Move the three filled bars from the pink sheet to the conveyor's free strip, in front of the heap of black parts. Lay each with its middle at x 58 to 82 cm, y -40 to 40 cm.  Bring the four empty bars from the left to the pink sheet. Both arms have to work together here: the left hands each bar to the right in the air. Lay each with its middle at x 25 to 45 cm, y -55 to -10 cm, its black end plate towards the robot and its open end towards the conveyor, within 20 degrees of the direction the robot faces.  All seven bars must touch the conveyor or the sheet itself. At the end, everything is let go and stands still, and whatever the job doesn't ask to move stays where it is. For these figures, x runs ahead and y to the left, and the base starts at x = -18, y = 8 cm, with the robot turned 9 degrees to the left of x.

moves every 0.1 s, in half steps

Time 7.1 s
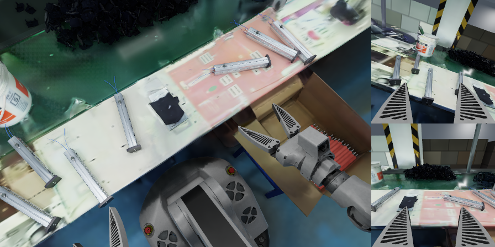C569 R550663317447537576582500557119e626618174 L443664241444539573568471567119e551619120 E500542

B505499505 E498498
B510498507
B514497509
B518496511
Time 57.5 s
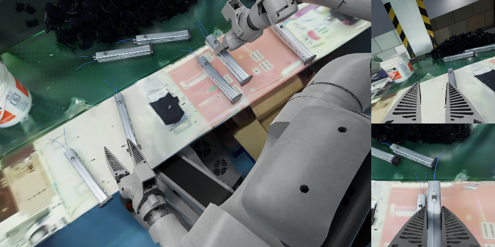C569 R529686394472591530580505560033e625606339 L447676295442528577581534548063e503625149 E500542

R542522497498496491490 L492512458500492487500
R524514498498498494490e508472501 L497506477501496492500
R513514500e508468504 L498504481499496493500
R512526493 L495504481499496493500
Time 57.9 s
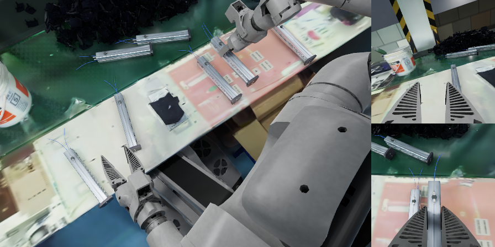C569 R534689395475592529579502561033e626603339 L445677290441532574581529551063e505621146 E500542

R511524494499500496490 L497506480499496493500
R506518498 L499506483499498493500
R504514499 L500504487501498494500
R504512499e503484500 L498502488
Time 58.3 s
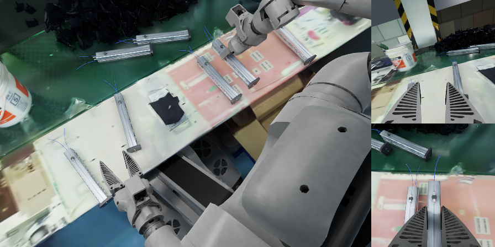C569 R535692394477593529579501561033e626603339 L444678287441534573581527553063e506618145 E500542

R503512497e504482502 L498502488502498496500
R506514498 L500504490e516492497
R503514497499498498490 L500504490499498496500
R500508500 L499502493
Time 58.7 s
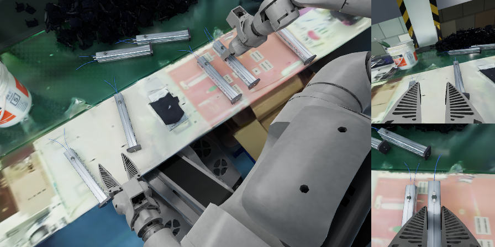C569 R536694395477593529579501561033e627601339 L444679285441535572580525554063e508617144 E500542

R500504497
R500504497
R500504497
R500504497
R500504497
hold
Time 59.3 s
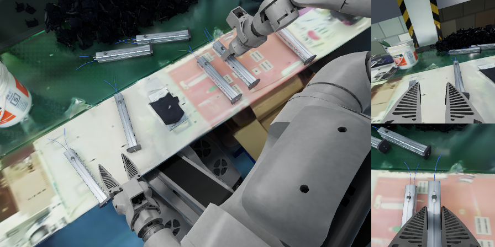C569 R536694394477593529579501561033e627601339 L444679285441536572581525554063e509616144 E500542

hold
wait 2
R500516497 L492508481499496493500
R501532494 L487514462500492487500
R499536496 L486518450499490483500
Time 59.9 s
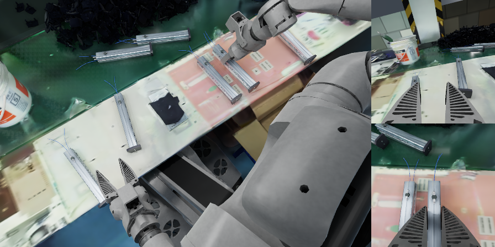C569 R537699393477593528579501561033e627601339 L442681280440540570580520557063e511613143 E500542

R499536498 L486518447501488482500
R500528500 L486518447499488480500
R498520501 L486520447499488480500
R498508504500502500523 L485518446498488481500
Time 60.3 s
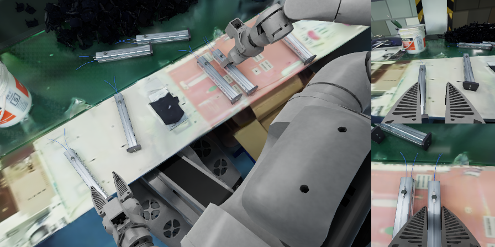C569 R537704393477593528579501561033e627602338 L438684269441548565577509563063e515606141 E500542

R497500503500502500522 L486520444498490481500
R497472503500502500521 L486520447499490483500
R497446503501500502505 L486520447499488483500
R510436502 L492512468500492490500
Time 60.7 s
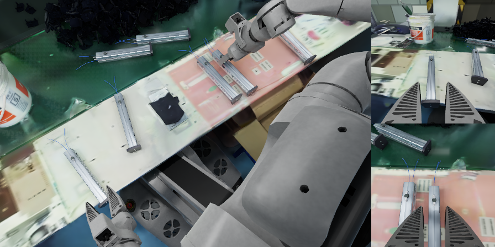C569 R536698394477593529579501561053e627601338 L435687259442555560573501569063e519601141 E500542

R523440500 L500504490
R548458505500502500500
R564474510501502502500
R574486512504504502500e535494444
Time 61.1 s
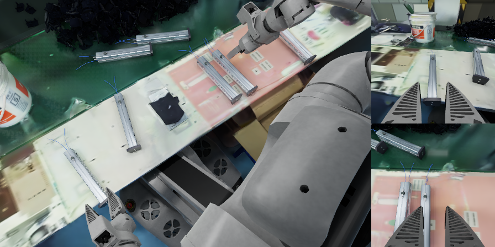C569 R545690396476592530580501560053e632601331 L435688259442555560572501569063e520600141 E500542

R574492512e532496444
R577498510501502502500
R575498514501502502500
R575496517503504503500
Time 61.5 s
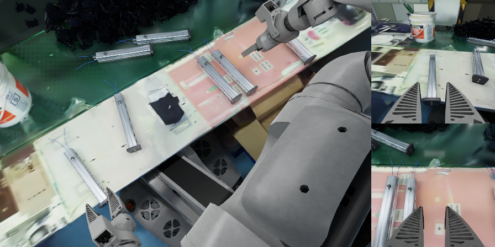C569 R560689398475591532580501560053e637601321 L435688259442555560572500569063e520600141 E500542

R573496518504504502500
R575498517504504502500e518488449
R575498517503504503500e518484452
R577498515503504503500
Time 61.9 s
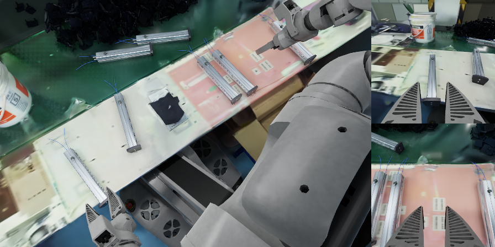C569 R574689402474590534581501559053e640600312 L435688259442555560572500569063e520600141 E500542

R575498517504504502500
R573498518504504502500
R575496520505504503500
R575496520505504503500e502502465
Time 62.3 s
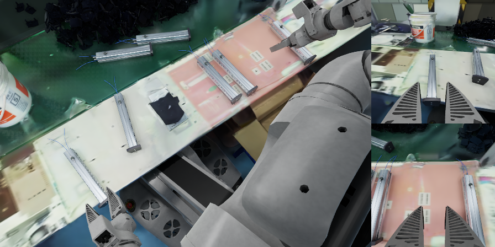C569 R589689405473589537582500558053e641597304 L435688259442555560572500569063e520600141 E500542

R576496518503504503500e502508470
R572496519503504503500
R569496522505504503500
R543498512
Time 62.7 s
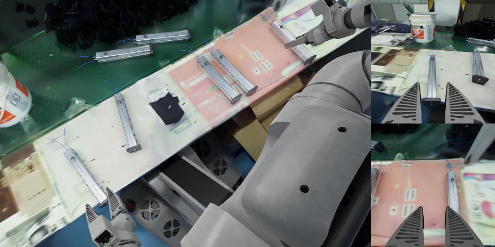C569 R602689409472588540583501556053e642597300 L435688259442555560572500569063e520600141 E500542

R539500507e498514488
R542498510501502502500e497518493
R541498513
R525498508
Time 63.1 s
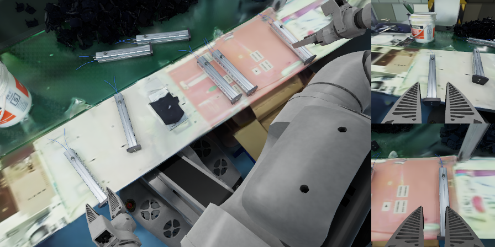C569 R610689410472587540583501555053e642599298 L435688259442555560572500569063e520600141 E500542

R518496509504500502500
R519498508 Le489498496
R522500505e496514495 Le489498496
R519500505e496516498
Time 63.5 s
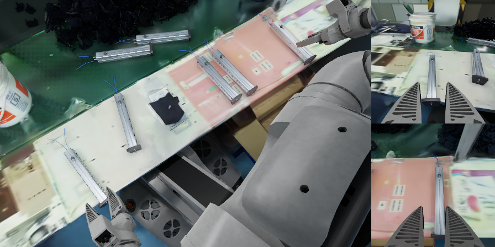C569 R614689411472587541583500556053e641599298 L435687259442555560572501569063e519600140 E500542

R512498506
R511498504
R509496505501502502500
R511496507
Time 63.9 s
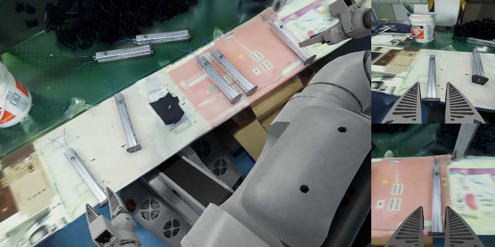C569 R616689411472587541583501555053e641600298 L435688259442555560572500569063e519600140 E500542

R511496507
R505496506
R501498504e497510497
R498498504e497510497
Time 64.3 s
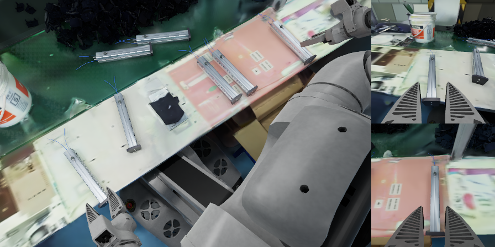C569 R617689411472587541583501555053e641601298 L435688259442555560572500569063e519600140 E500542

R497496503
R498496501
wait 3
R489512519 L486514514
R478526536 L470528527
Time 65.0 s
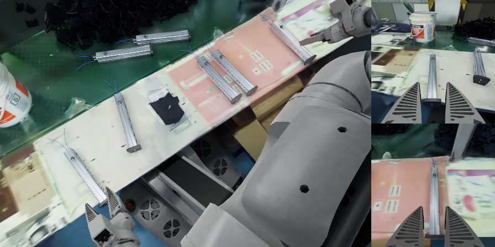C569 R616690414472586542584501555053e640603300 L433689260442556560572500569063e517603141 E500542

R469536545 L460534540
R466536548 L455536544
R469540545 L459538541
R473546543 L460540537
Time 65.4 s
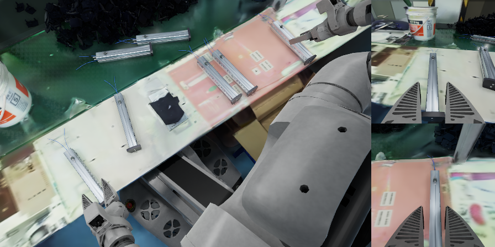C569 R610698422472587541584501555053e638608308 L426698267442556560572500569063e511617145 E500542

R479546535 L467542532
R483542529 L471540528
R489524519503498500460 L483522517498500501460
R496506511503498500460 L489504506498500501460
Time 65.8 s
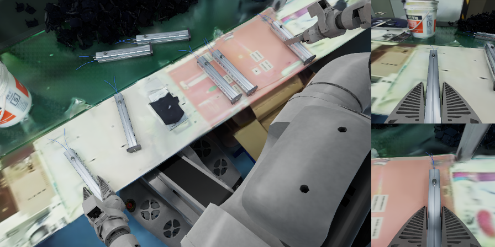C569 R608705426472586541584501555035e635612312 L422704271442556560572500570042e506625149 E500542

R498498504501500502465 L498500501500500500460
R498500501501500502467 L501500502500500500463
R498500501500500500467 L501500502500500500463
R497500503500500500467 L500500503500500500463
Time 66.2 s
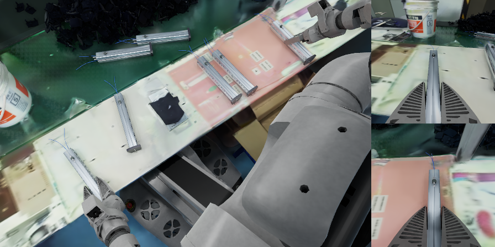C569 R608705426471586542584501555034e636612312 L422704271442556560572500570038e506625148 E500542

R498476501 L500476503
R500452500 L501452502
R500434497 L500430500
R502432493 L504426499
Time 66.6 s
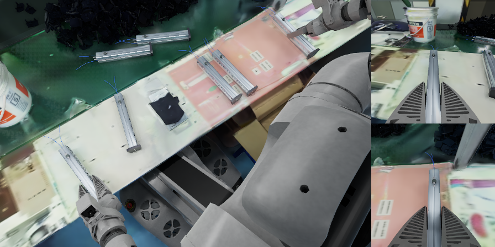C569 R607695427471586543584501555034e637609313 L421694271442556559572501570038e507623147 E500542

R502460493 L504454502
R502490493 L504486502
R502502493
R501502494
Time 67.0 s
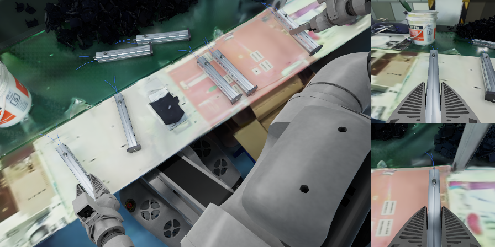C569 R608691427471586542584501555034e637607313 L422691271442556559572501570038e508622147 E500542

R499500496
hold
hold
hold
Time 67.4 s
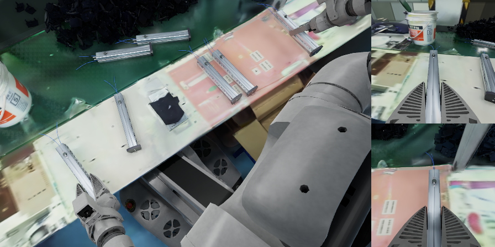C569 R608692426471586542584501555034e637606313 L422690271442556560572500570038e508622147 E500542

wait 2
R484482505500494500490 L501488504500502503490
R468466508500490500490 L503476510
R445470511502482499490 L505474519498502504490
R432484511500480500490 L507474528498504507490
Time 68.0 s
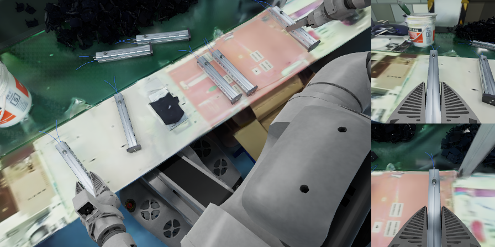C569 R600687427468586539579501561034e637604316 L423687273442555560572502569038e507622147 E500542

R426490516500478500490 L509474537499506508490
R427494520502476499490 L506476536499506511490
R427498520502476499490 L506480539499504511490
R425500519500478500490 L506482539499504511490
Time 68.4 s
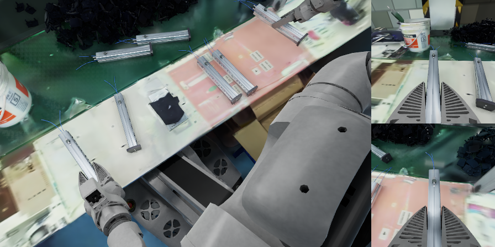C569 R586685430462586534569501573034e635602325 L425684280440552561574507567038e503626149 E500542

R425500519500478500490 L504482540499506511490
R425502519502476499490 L504482540499506511490
R425502519503476500490 L504482540499506511490
R424500520501478502490 L504482540497506513490
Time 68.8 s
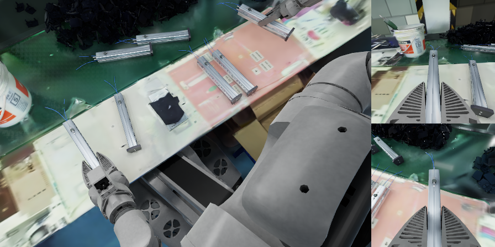C569 R572686433458586528557502582034e630601334 L427681288439549562576513564038e497631153 E500542

R424500520500478500490 L504484540497506513490
R422498521502476499490 L503484539499504511490
R424498520503476500490 L503484539499504511490
R422498521503476500490 L503488539497504513490
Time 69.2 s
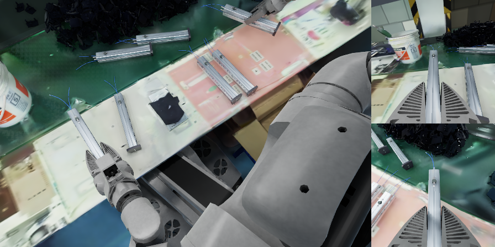C569 R558686436454586521544502590034e623600343 L430679296438546564577519561038e492637158 E500542

R424498520503478500490 L501488540497506513490
R421496520503478500490 L501486540497506513490
R421496520500476500490 L500486538497504513490
R422496521500476500490e439500549 L502488537499504511490
